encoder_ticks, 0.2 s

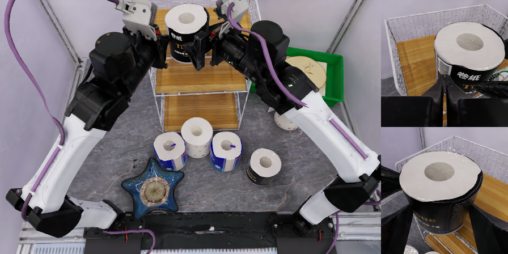R joints 42 91 109 -17 1 -1, 352 20 490, 74 68 3, 68 -74 1, 79. L joints -37 77 102 -25 -14 -2, 346 101 496, 92 -39 -2, -39 -92 5, 0. Camera -155 24 956, 49 3 -87, 0 -100 -3
2528,3078,3290,1850,2058,2032,79,1629,2928,3208,1762,1889,2021,0

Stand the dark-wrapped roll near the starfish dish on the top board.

2558,3178,3368,1817,2263,2048,76,1602,2841,3153,1687,1826,2027,0
